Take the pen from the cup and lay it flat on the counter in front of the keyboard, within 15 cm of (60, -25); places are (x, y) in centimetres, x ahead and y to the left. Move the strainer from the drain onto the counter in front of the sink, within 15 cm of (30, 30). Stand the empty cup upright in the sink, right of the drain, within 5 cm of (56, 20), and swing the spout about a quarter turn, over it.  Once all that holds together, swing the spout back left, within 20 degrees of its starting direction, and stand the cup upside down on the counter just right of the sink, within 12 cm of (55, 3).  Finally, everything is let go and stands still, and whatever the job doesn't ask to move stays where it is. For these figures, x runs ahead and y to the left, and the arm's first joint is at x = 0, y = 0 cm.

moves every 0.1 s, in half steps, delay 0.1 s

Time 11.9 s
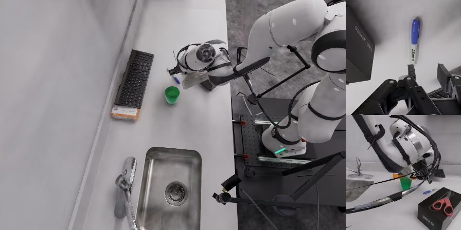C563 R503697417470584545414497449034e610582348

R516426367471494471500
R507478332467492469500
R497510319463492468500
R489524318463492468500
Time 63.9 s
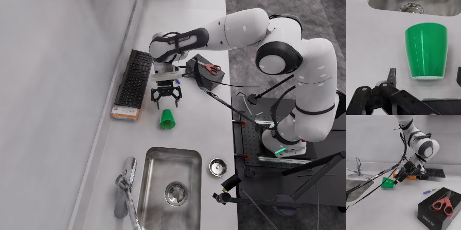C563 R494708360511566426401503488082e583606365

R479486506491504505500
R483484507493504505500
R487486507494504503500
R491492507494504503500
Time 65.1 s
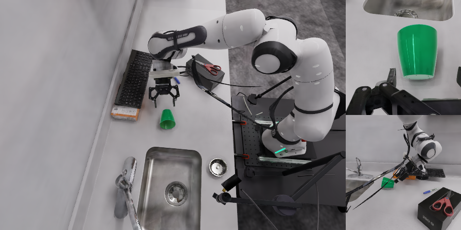C563 R491706361508562422401500489082e582609368

hold
R505512484
R509524469
R513536451502502500500
R514548439
R513550441504506500500
R515544447504506500500
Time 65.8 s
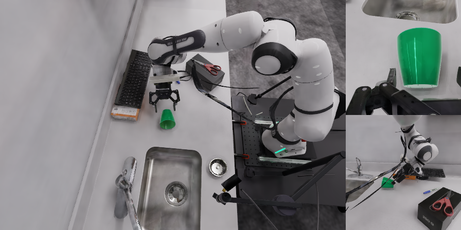C563 R492710355509561421401500489082e581609367

R513532463506506503500
R512522475506506503500
R511512487506506503500
R511504493506504503500
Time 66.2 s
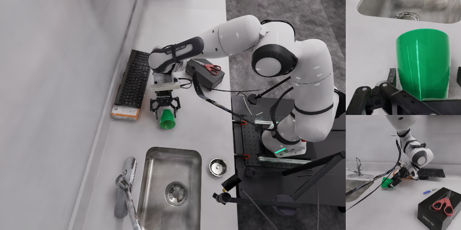C563 R492715349509561421401501490082e580609365

R508500497506504503500
R508500497508504503500
R508500497508504503500
R508500497508504503500
R511500495506502503460
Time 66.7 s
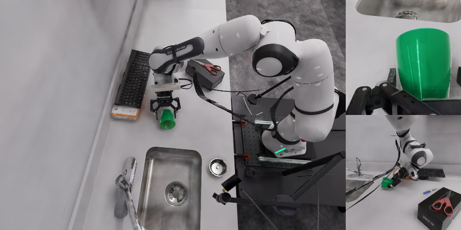C563 R492715349508561422400500490082e581608365

R511500495504502500460
R508502497502502500460
R504504498500500500460
R500504500498500500460
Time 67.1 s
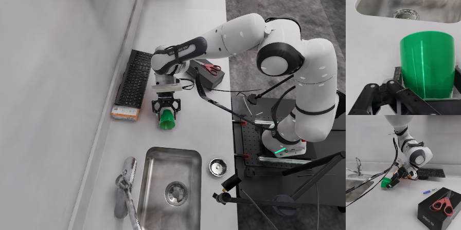C563 R494715348507563423400500491069e582605363

R498504502498500500460
R498504504500500500460
R498504504
R498504504
R498504504
R498504504
R498504504
R498504504
R498504504
R498488504510500501490
R498474504520500502490
R498452502538500503490
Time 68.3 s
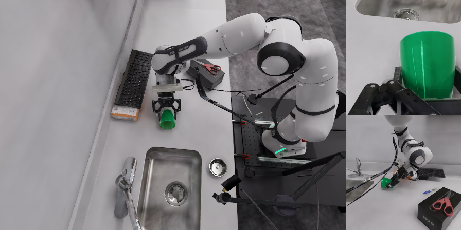C563 R493715349506564423400499492069e583604362

R506430499552498503490
R517424492564500502490
R523426488568500502490
R531446487570502502490
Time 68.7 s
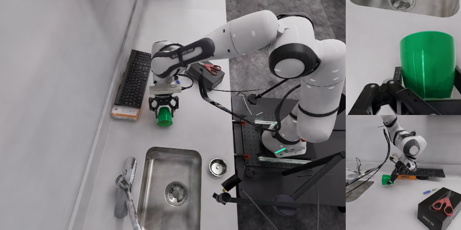C563 R490709350504580440401497490069e587597355

R535468487570504502490
R535484491570504502490
R535492491570504502490
R531492493570504504490
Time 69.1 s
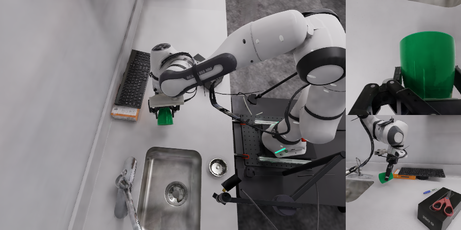C563 R491704348502596472401498489069e596588344

R529490495568504506490
R525486494568504508490
R522484496568504508490
R520484496567504510490
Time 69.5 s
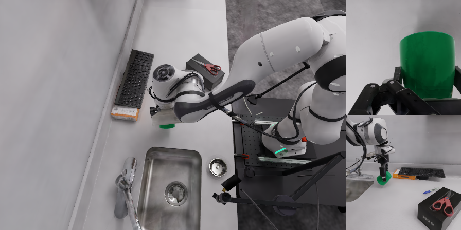C563 R493705347500600507401501488069e600585337

R517482493565502510490
R514484495565502510490
R516486499567502510490
R514494503566504508490
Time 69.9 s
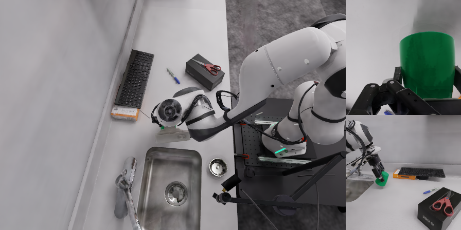C563 R495704346495592539401500487069e601585332

R508504505564504508490
R501516508558504507490
R495520510554504507490
R489524511545504508490
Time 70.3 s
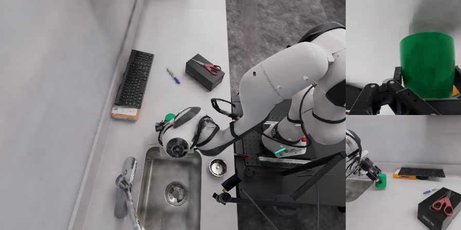C563 R498706345493576564401502487069e598587327

R483524508537504507490
R479518508526504506490
R479512506518502506490
R482502504512502505490
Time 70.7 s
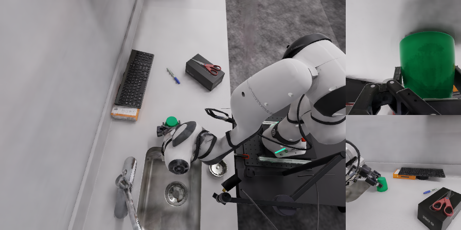C563 R498711346493566575401502488069e592591324

R484502505508502505490
R488502503508502505490
R488502503506502505490
R488502501506502505490
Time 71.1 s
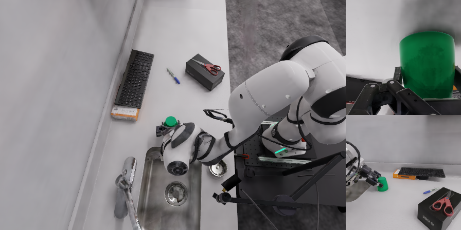C563 R497711346493564576401502489069e591592323

R488502501506502505490
R490502501506502505490
R492502499
R494502497
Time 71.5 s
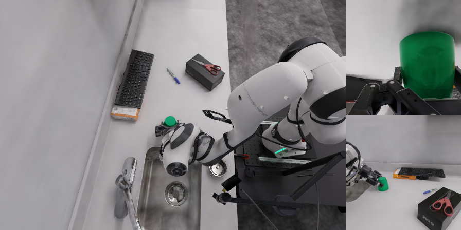C563 R497711347492563578401501489069e590592323

R496504498
R496504498
R498504498
R498504498
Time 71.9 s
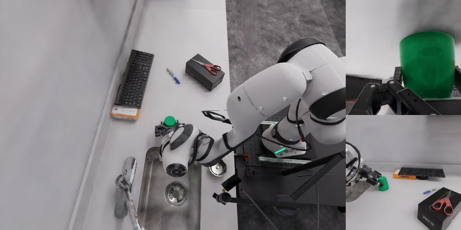C563 R496711347492562578401501490069e589593323

R500504498
R500504498500500500514
R500504498500500500513
R501482494500500500513
R499456488500498500508
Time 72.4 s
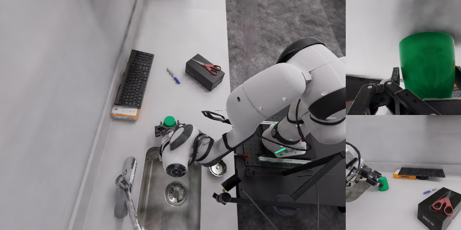C563 R496711347492562578401501490078e589593323

R499412484494498499500
R506374480488498499500
R518354484474498496500
R527348486463498493500
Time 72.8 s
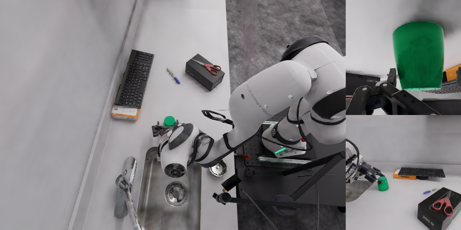C563 R494704345491563577401499490082e592591323

R533368493461498490500
R534392499463496493500
R532428499470496493500
R528456497476494494500
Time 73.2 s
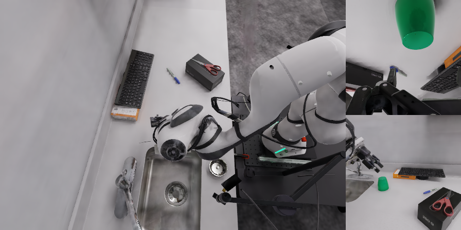C563 R495686344494575566400499492082e603584327

R525478494482494494500
R523490494486494497500
R521492494490494497500
R518492496492494497500
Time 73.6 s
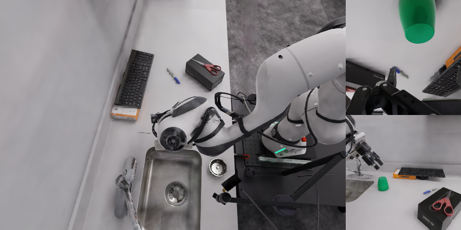C563 R496683344495578562400500492082e607582328

R518490496492494497500
R518488496492494499500
R516488497492494499500
R514488499496496500500
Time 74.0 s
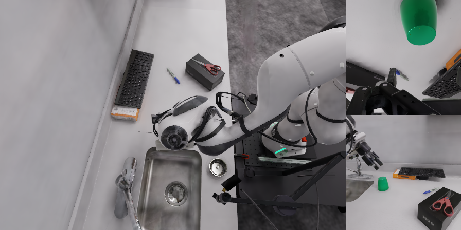C563 R497683343495580560400501491082e608582328

R510492499
R504500498
R500504498
R496506500
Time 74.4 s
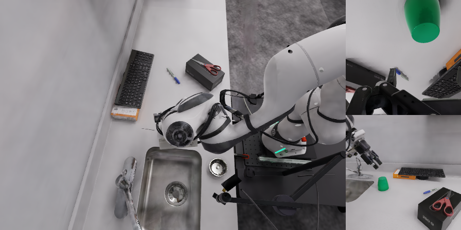C563 R499681343494581559401500489082e611581329

R494504501
R494502501
R494502499
R494502499
R494502499
R494502499
R494502499
R494502499
R494500499
